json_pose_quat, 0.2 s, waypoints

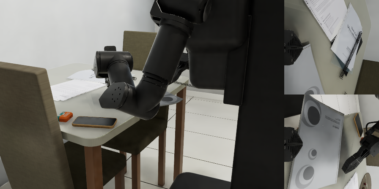R 218 -231 49, 37 73 -57, 90 -44 0, 0. L 419 -65 45, 46 -68 -58, -83 -56 0, 0. Camera -264 1063 439, 41 -86 -31, -90 -43 0
{"right": {"position": [0.218, -0.231, 0.049], "rotation": [0.243, -0.753, -0.467, -0.394], "gripper": 0.000}, "left": {"position": [0.419, -0.065, 0.045], "rotation": [0.216, 0.785, -0.414, 0.407], "gripper": 0.000}}

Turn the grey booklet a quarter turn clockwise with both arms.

{"right": {"position": [0.212, -0.228, 0.043], "rotation": [0.251, -0.743, -0.483, -0.389]}, "left": {"position": [0.422, -0.071, 0.042], "rotation": [0.223, 0.778, -0.428, 0.403]}}
